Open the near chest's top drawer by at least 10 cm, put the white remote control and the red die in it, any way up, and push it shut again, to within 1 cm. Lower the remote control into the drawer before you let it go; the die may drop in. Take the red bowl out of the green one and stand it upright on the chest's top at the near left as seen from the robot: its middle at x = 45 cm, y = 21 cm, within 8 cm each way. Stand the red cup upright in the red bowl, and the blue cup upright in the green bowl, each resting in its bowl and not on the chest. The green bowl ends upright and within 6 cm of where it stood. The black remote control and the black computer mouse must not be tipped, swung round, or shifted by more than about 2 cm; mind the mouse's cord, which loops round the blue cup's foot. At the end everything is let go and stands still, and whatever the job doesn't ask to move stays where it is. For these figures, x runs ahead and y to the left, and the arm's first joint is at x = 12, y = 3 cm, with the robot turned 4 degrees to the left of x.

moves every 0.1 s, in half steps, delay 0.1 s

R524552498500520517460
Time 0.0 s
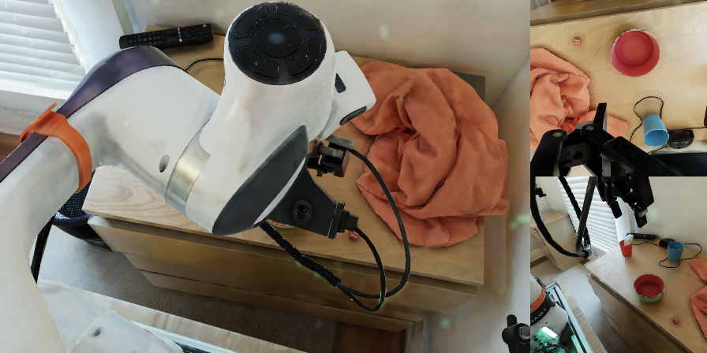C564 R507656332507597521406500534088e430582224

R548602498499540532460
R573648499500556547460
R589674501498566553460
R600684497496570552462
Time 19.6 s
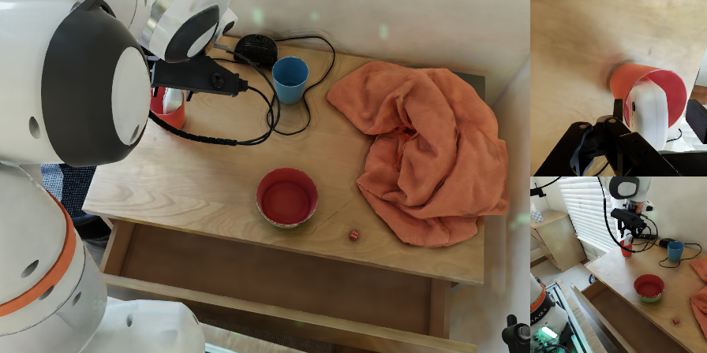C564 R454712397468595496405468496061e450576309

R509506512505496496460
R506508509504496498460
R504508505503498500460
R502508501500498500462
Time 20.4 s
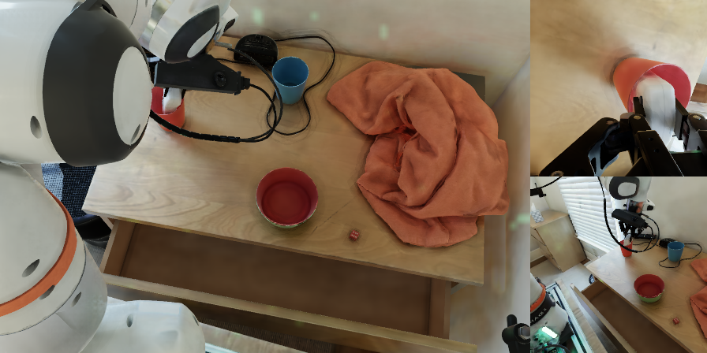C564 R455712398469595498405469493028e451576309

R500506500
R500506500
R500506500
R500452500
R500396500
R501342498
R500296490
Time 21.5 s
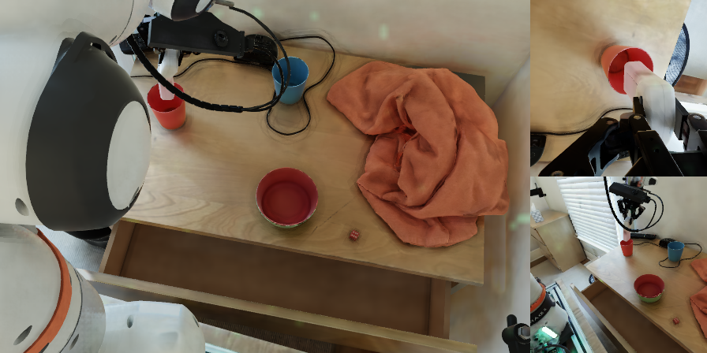C564 R460684396468595501405468494028e454570292

R588484294496518509490
R583502287497516510490
R577504291499514512490
R573502298502512511490
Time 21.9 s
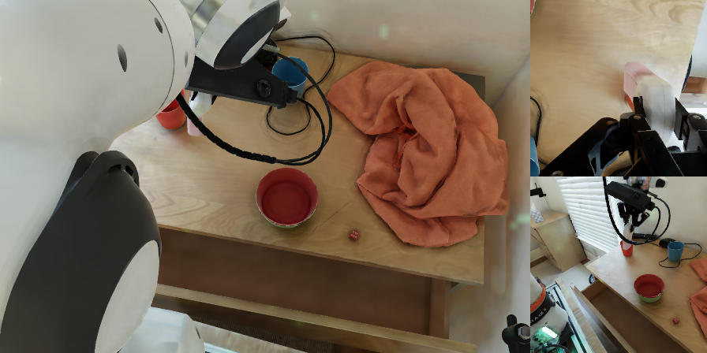C564 R477686371465593501407464505028e457567274

R569502302503512512490
R567500306503512512490
R564502309504512515490
R562502312505512514490
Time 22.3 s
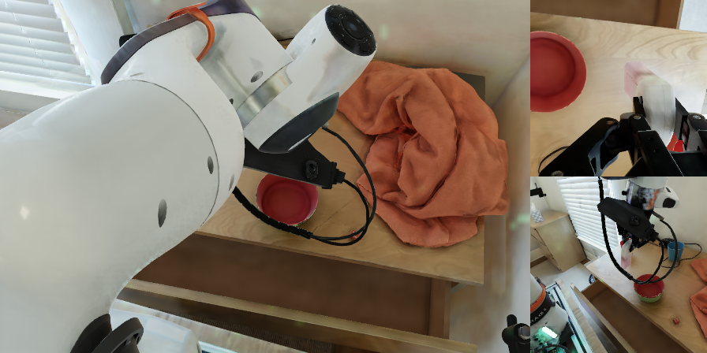C564 R492690344461592505409461512028e457567259

R562510319505510514490
R561516324503510512490
R543560358503508512490
R528602391502504511490
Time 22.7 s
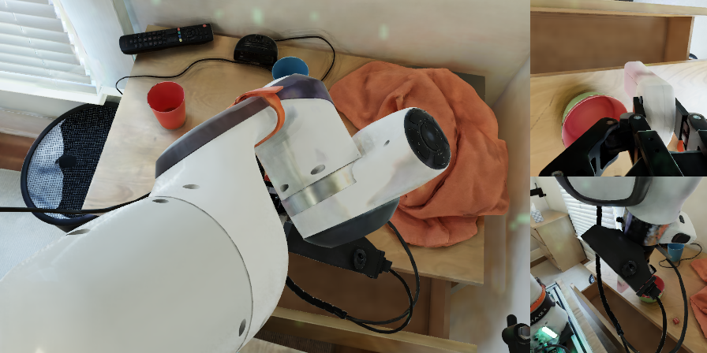C564 R506694319457590510412456518028e457568253

R506648438498500509490
R495682469494496505490
R491700488490494503490
R494710488486492502490
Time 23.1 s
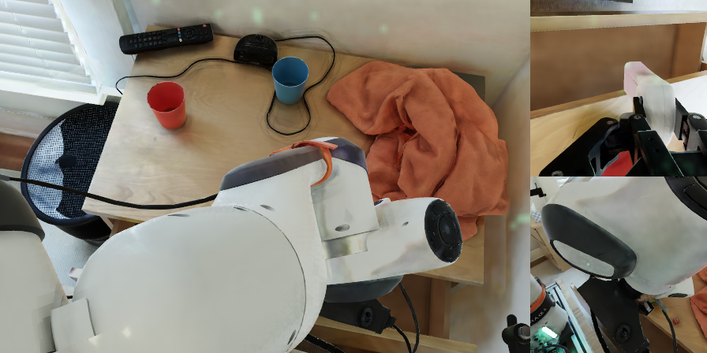C564 R506714315454587518415451519028e464570269

R504716481483490500490
R509722474483490500490
R507728470483490503490
R505726474485492506490
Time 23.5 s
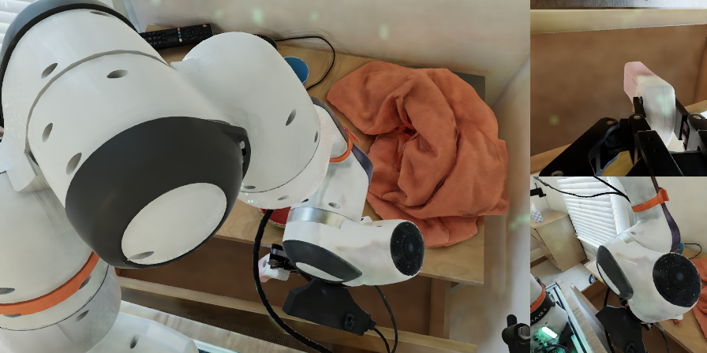C564 R506743314457589513413455519028e475582307

R507658488492496507490
R512590504e556586552
R517544517e534540515
R519518529508502499490
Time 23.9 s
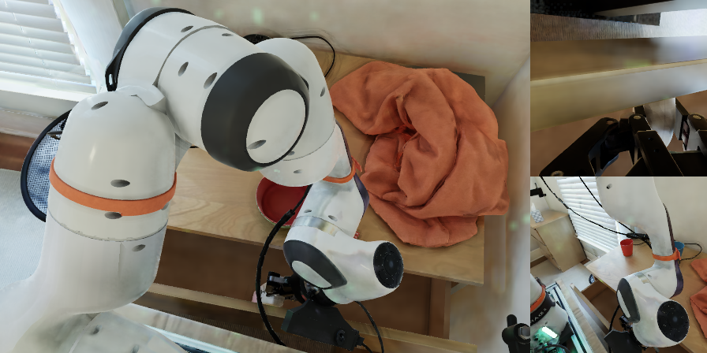C564 R504766309453588505414453520028e486602327

R516512532511504498490
R513516527508502499490
R507510520507502500490
R506508519
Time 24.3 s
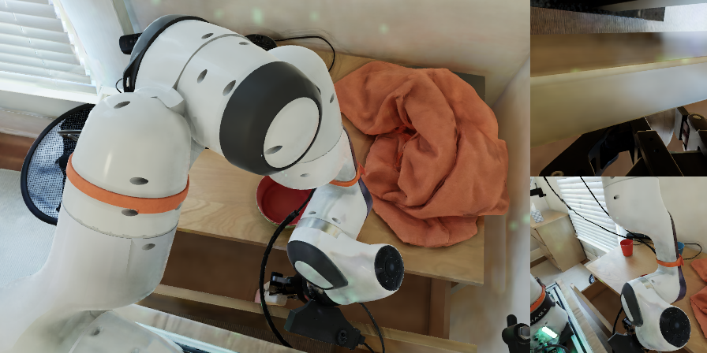C564 R506769310454589508413453519028e488605327

R504506518
R503506517
R503506517
R503506517
R503506517
R503506517
R503506517
R503506517
R503506517
R503506517
R503506517
R503506517502502501540
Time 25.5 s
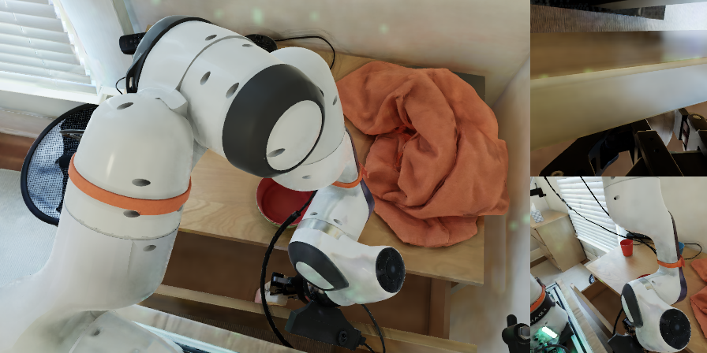C564 R506769310454588509413453519028e489606327

R503506517502502501540
R503506517502502501540
R504502515503502500534
R505494514503502500524
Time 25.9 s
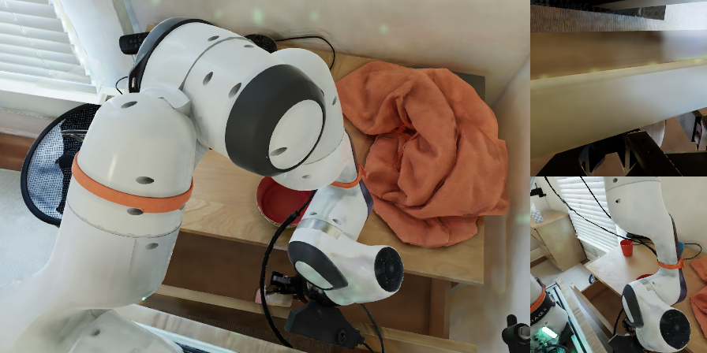C564 R506771311454588508414453519056e489607328

R504488511503502500515
R503486510503502500505
R500486507
R499486504
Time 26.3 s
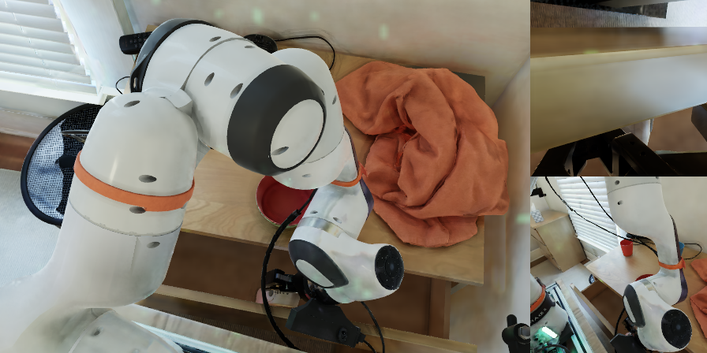C564 R507771312454589509413454518070e489607328

R499486504
R498488503
R494490501
R492492497
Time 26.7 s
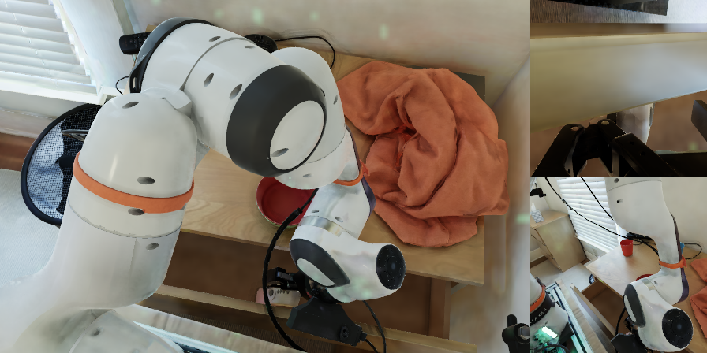C564 R507770313455589510413454519070e489607327

R492496497
R495498496
hold
hold
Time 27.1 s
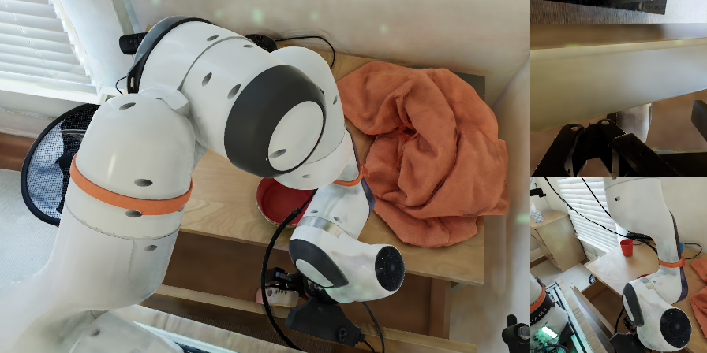C564 R506769313455589510414453519070e489605327

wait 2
R511466498
R524428495498500496500
R522380497497502488500
R513342502495504479500
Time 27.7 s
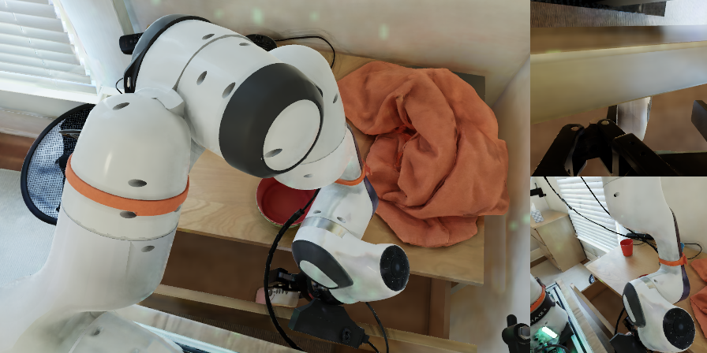C564 R510764311456589509413455520070e485600323

R497318508496506475500
R486310512496506472500
R484308518497508470500
R487312525501510468500
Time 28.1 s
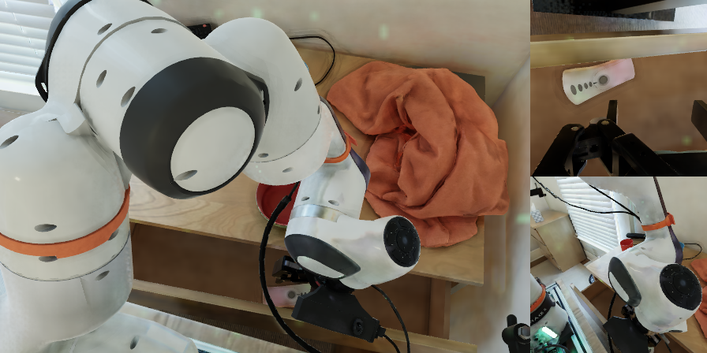C564 R513740309467594502409467524070e473581306

R525340551503520465469e445408181
R565358573505528459469e460446249
R616394596503538455472e480476376
R652430607502544454482
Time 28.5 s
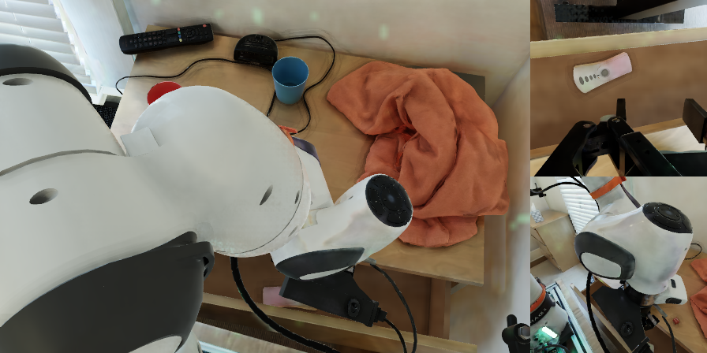C564 R517722314479598501408480533047e467569280

R667470604494544461493
R673506593483540465500
R634524564482526474500
R592532541481514481500
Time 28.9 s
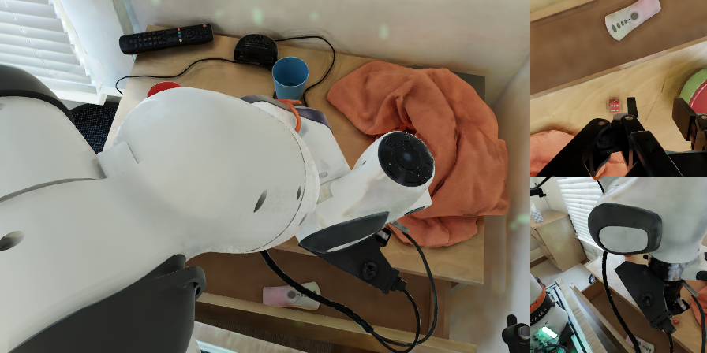C564 R536715328495600506415492552039e466569280

R556530522487504488500
R538520513492502491500
R530510513496500492500
R528504513498500493500
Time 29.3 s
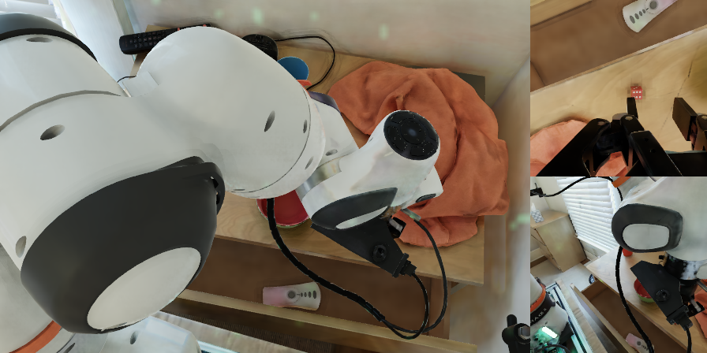C564 R540719329498600501416498554039e468571291

R520504513
R513504510
R506506505
R502504501
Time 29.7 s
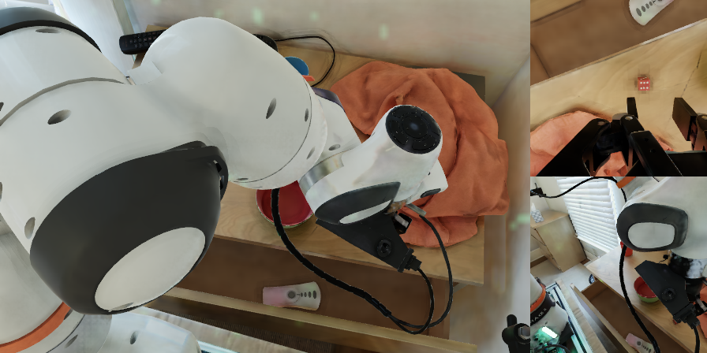C564 R543719331500600500416500554039e468572294

hold
hold
hold
hold
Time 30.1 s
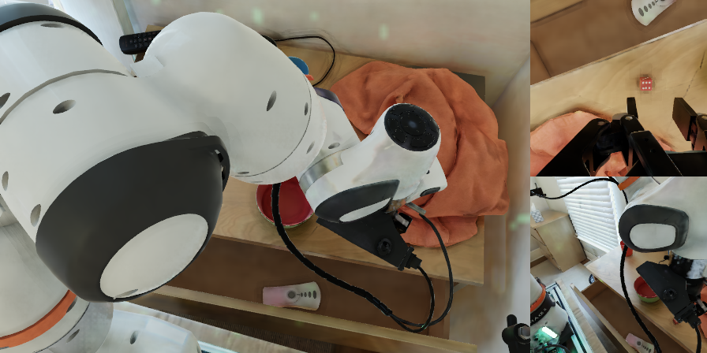C564 R543720331500600499416501554039e468573296

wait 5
R496536499
R494574498
R496594495
R501606486494494498500
R506590482491494498500
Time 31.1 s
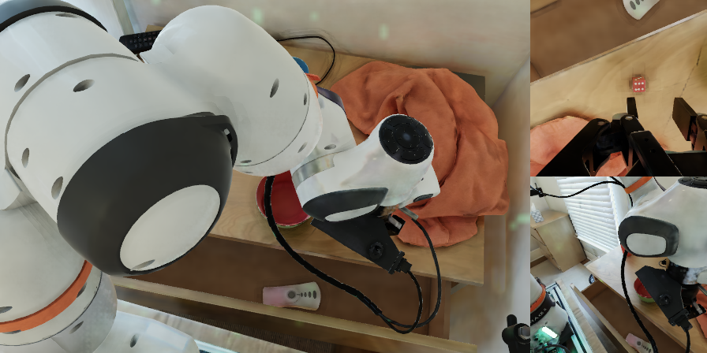C564 R541727332500600503418498556039e470576301

R511570488493494500500
R515546494496494499500
R514530498498494499500
R512518497500494500500
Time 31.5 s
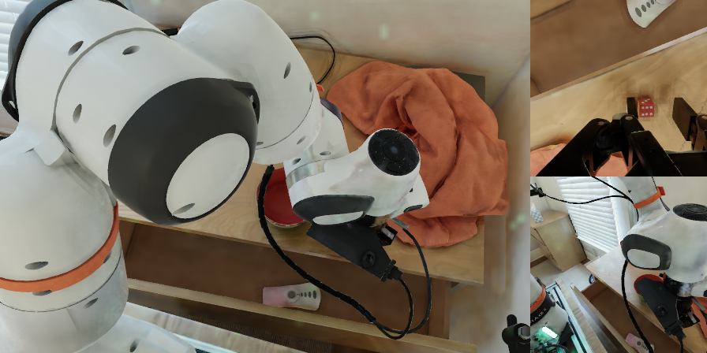C564 R541735331500600500417500556039e473580308

R510514497500494500500
R508512496500494500460
R507510498500494500460
R507510498497494500463
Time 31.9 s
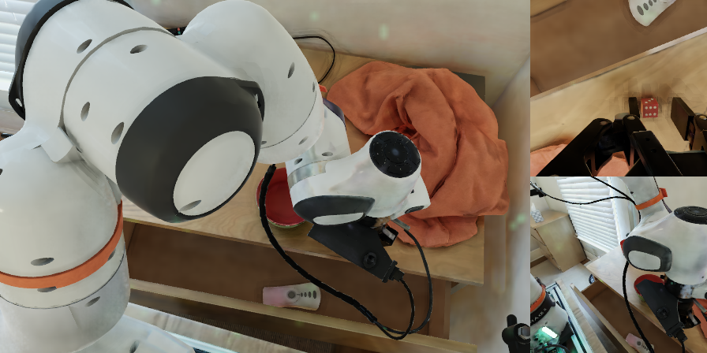C564 R542736331500600501417500556026e474581309

R507510498497494500473
R505510496497496500484
R504510495497496500487
R501510496499498502487
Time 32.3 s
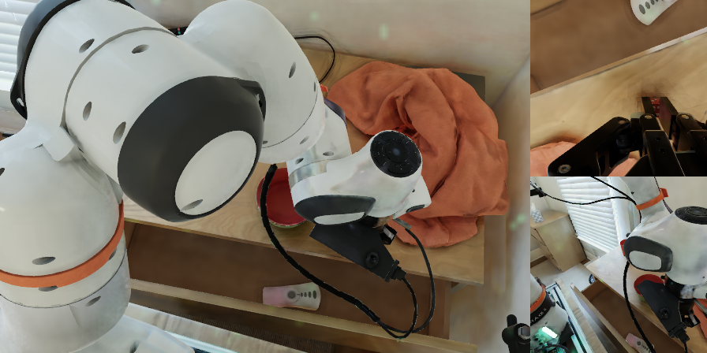C564 R542736331500600501416500554013e474581309

R501510496497500500487
R501510496
R501510496
R501510496
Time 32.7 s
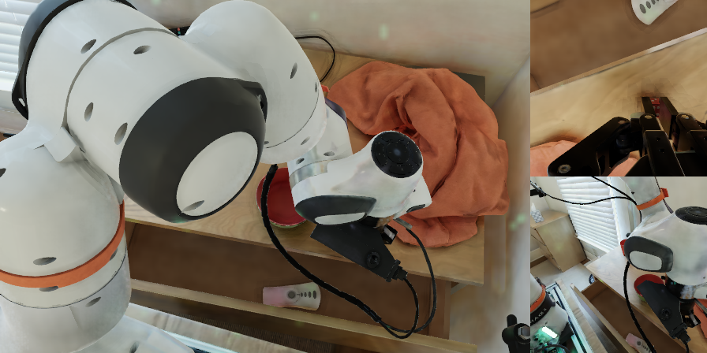C564 R542736331500600501416500554013e474580308

R501510496
R497466488498498503490
R494422481501496506490
R470420433505488524490
R440426396513480542490
R418476375521476553490
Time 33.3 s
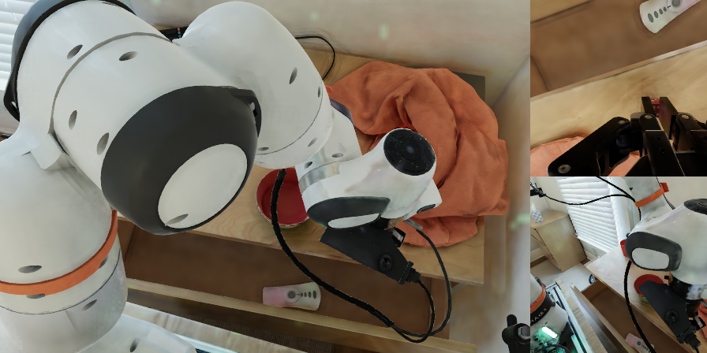C564 R543730324494600499413495549013e474579304

R416522368522474554490
R435580417517482537490
R455626467511488523490
R472610501503492512490
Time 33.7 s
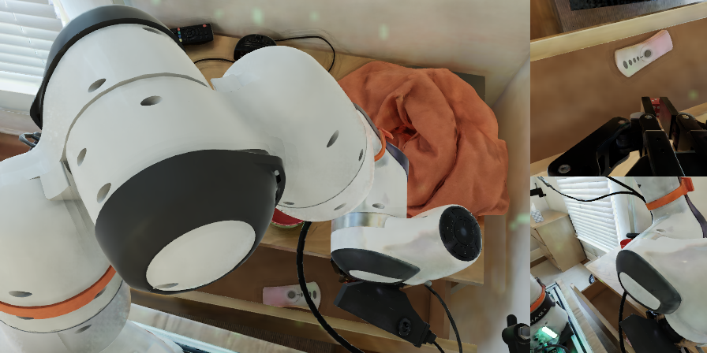C564 R534736307473596509412472539013e481579300

R484580511497492508490
R498540509496494502490
R508508509
R508490509
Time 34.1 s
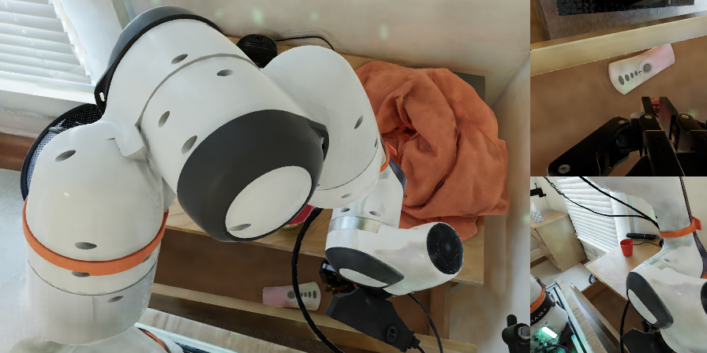C564 R531748308469595505412469536013e487587308

R507484508
R504484505
R499486502
R496488502
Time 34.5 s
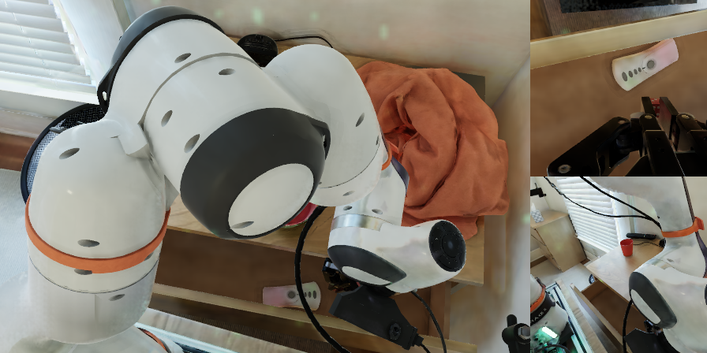C564 R533747309470595506412470536013e487587309

R493490500
R490494500
R490498497
R491500498
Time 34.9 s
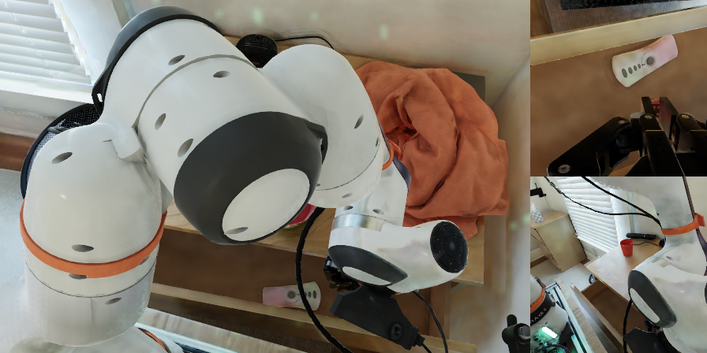C564 R533746309470595507412470537013e487586308

R496502499
hold
hold
R500502500500500500514
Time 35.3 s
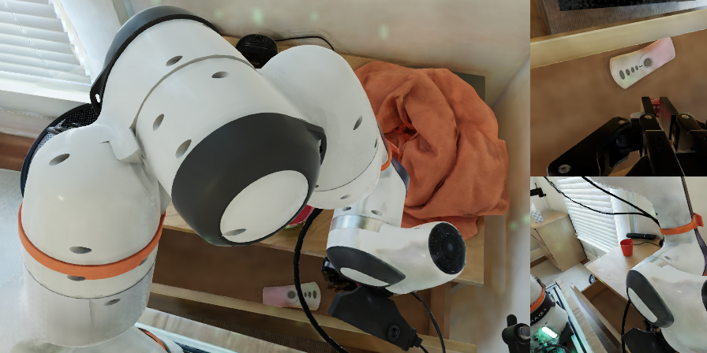C564 R532746309470595507412469537013e486586307

R500502500500500500513
R501502498500500500513
R501502498500500500505
hold
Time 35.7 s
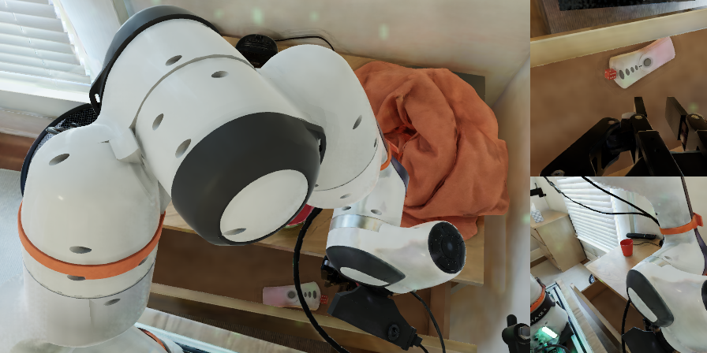C564 R532746309470595507412469536026e486586307

hold
hold
hold
hold
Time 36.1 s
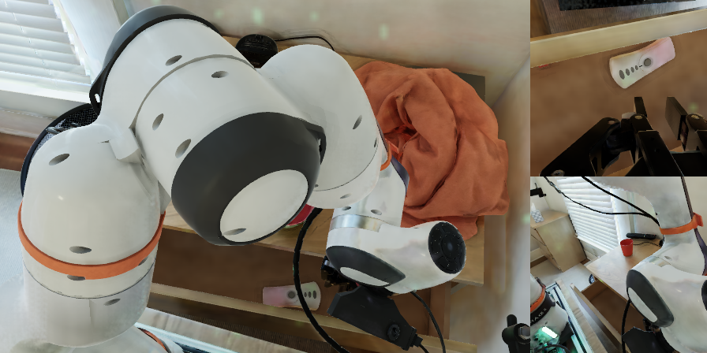C564 R532746309470595507412469536026e486586307

hold
hold
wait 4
R502500457504494495473
R501498414509490492473
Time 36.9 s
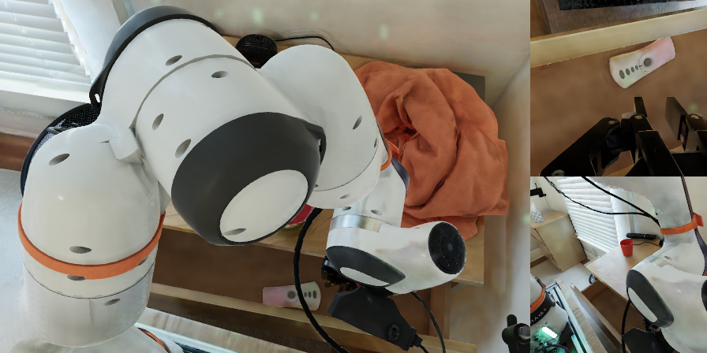C564 R532746308470595507412470536023e487586306

R502496377514486488477
R500490358518484486488
R500492366518484486500
R501496384519484484500
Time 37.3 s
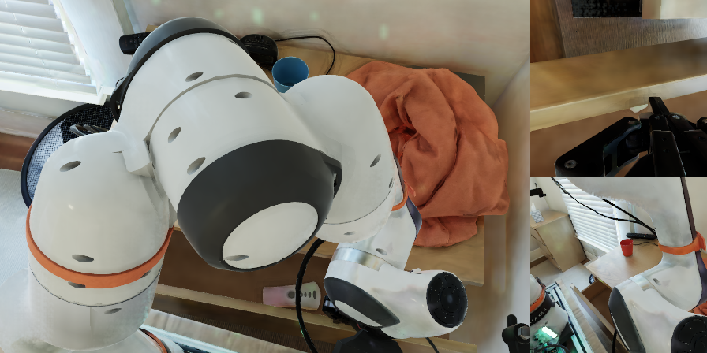C564 R532747288474596510408473527000e491585301

R502520440516488489500
R504544488510492493500
R507544528504494495500
R511542543
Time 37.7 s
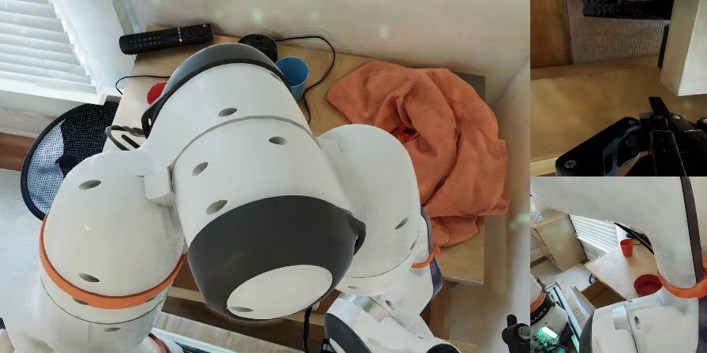C564 R532750280479596517406475522000e495586296

R515530546
R521520545
R523510542
R523506542
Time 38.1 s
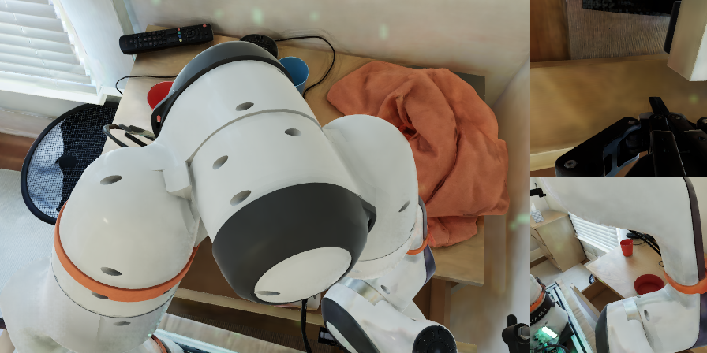C564 R533753286478596516405475518000e497588299

R524506555501506498500
R525506571507508498500
R529504599514508498500
R535502621520508497500
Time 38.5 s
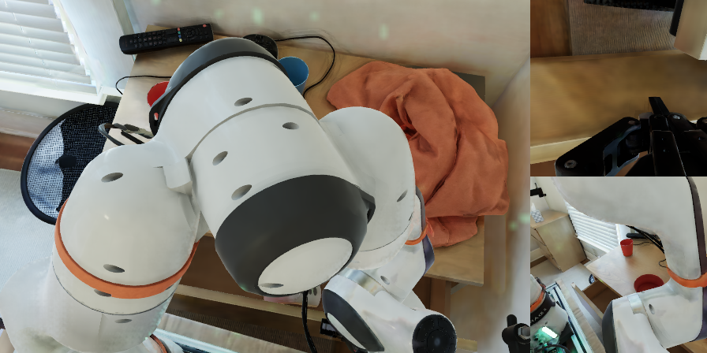C564 R534754290479596517405476520000e497589300

R537502635524508495500
R538500640528508496500
R537500625524506498500
R531500605518504499500
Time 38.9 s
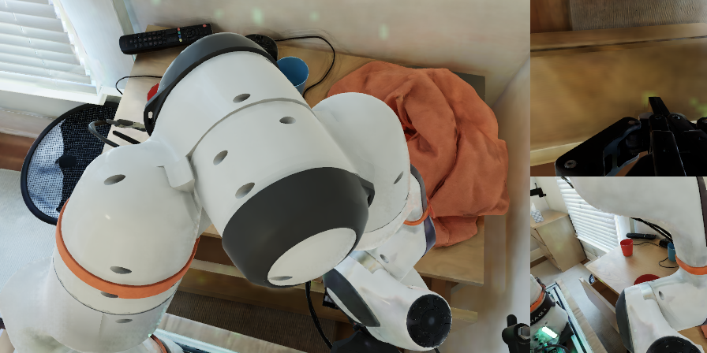C564 R537754306483595526405477521000e496589302

R529500586513502500500
R524500572509502502500e510510503
R520500554506502502500e510508500
R516500542505504504500
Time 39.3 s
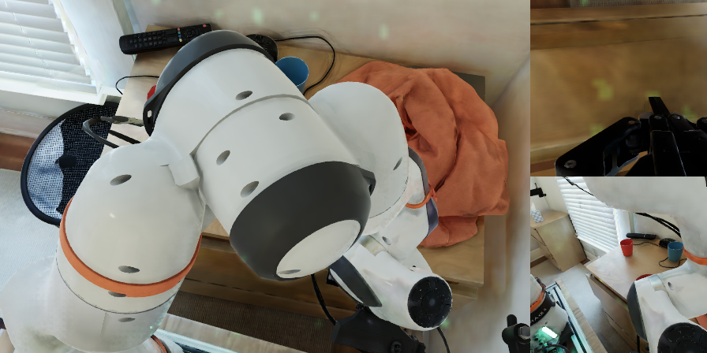C564 R539754314484594530405477519000e497590303

R513500530
R512500524
R512500521
R512500521
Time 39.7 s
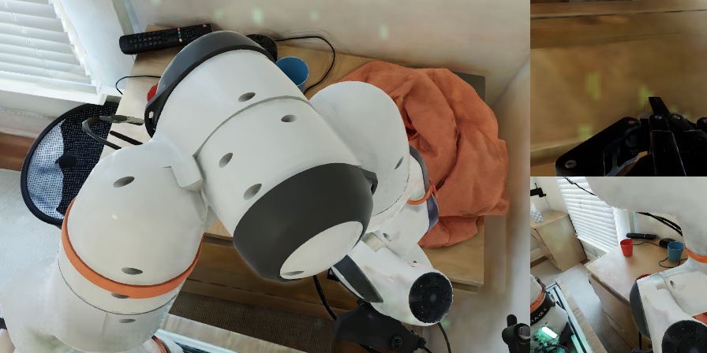C564 R539754316484594531405477520000e497591303

R510500520
R510500517
R506500512
R502500507
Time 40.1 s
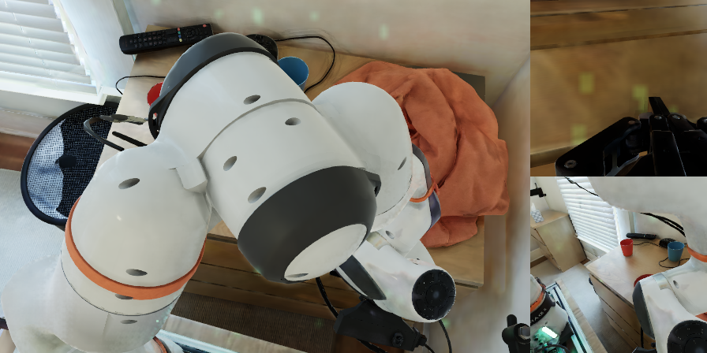C564 R541754318484593532405476521000e498591302

hold
hold
hold
R491484471
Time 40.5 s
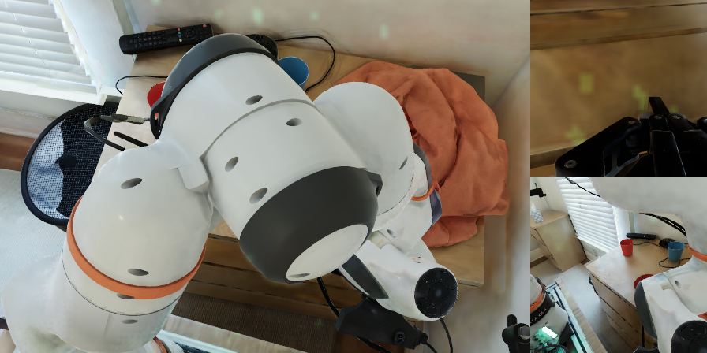C564 R541754318483593532405476521000e498591302

R486470445
R484430434496498499500
R480390430491498498500
R476344455487496498500
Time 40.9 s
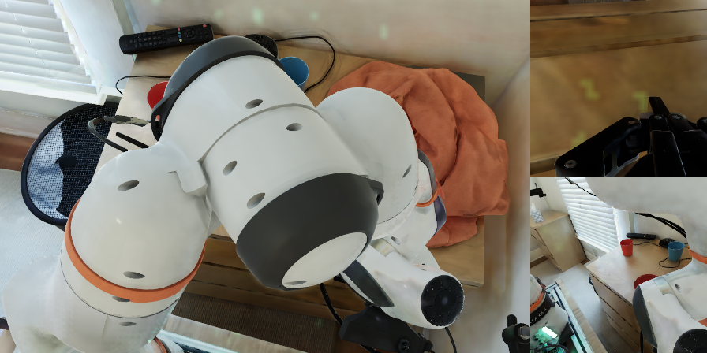C564 R543750311482594529405475520000e495587299

R470314483485496496500
R455312531484486498526
R441322566484476498526
R427370605484462501523
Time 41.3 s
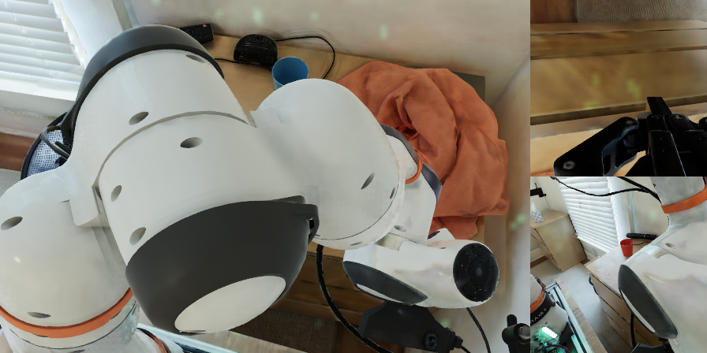C564 R543726312481597517404478516013e481576291

R422414629486452502513
R423458644486446505500
R432484649485440506500
R443496652482438507500
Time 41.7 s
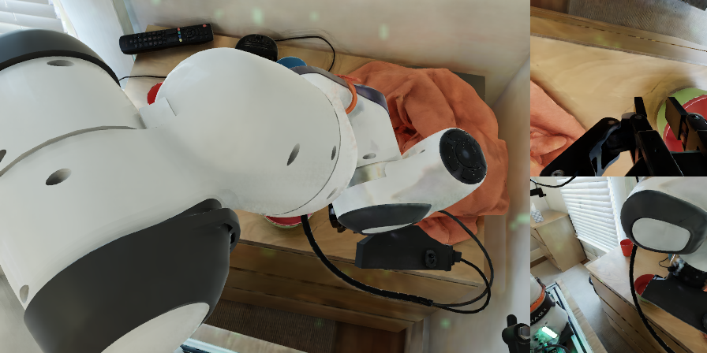C564 R533713334477597506403477492026e470571288

R453502652481438509500
R473508604485456506500
R490514557490474503500
R505516514493488502500
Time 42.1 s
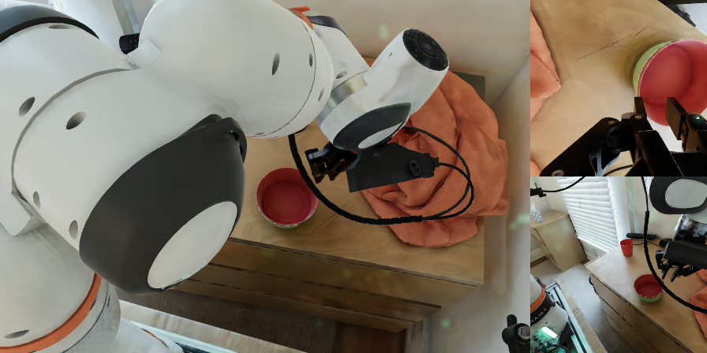C564 R526712354475596493408474470026e471574296

R507512490496494502500
R504506488
R500504490
R498502493
